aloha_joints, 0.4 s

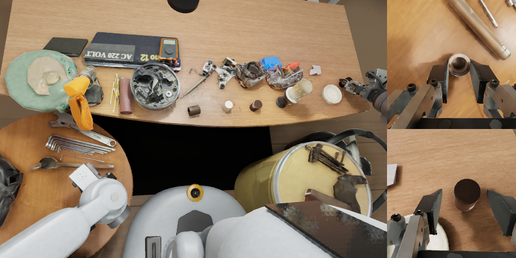R joints -70 23 16 85 74 -20 10, 511 -557 30, 69 -12 -71, -18 -98 -1, 54. L joints 75 -28 19 -112 -105 -13 -59, 189 341 -133, 20 19 -96, 67 -74 0, 26. Camera 149 201 705, 25 -21 -95, -5 -98 20
[1.314, -0.481, 0.323, -1.956, -1.826, -0.220, -1.021, 0.26, -1.214, 0.410, 0.272, 1.488, 1.300, -0.346, 0.179, 0.55]

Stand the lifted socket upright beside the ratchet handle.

[1.312, -0.489, 0.326, -1.944, -1.820, -0.217, -1.012, 0.14, -1.213, 0.408, 0.271, 1.487, 1.300, -0.345, 0.179, 0.56]
